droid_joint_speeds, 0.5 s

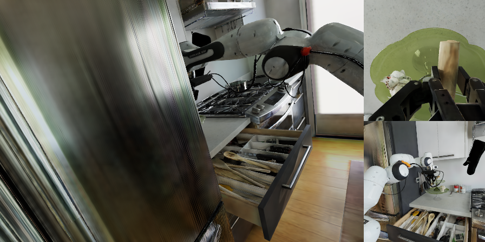R joints 7 40 -18 -51 12 103 -5, 797 -25 234, 20 0 -98, 3 100 0, 25. Camera 85 684 473, 73 -62 -29, -69 -67 -29

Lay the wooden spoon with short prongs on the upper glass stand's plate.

[0.00, 0.01, 0.00, 0.02, 0.00, -0.02, 0.00, 0.23]
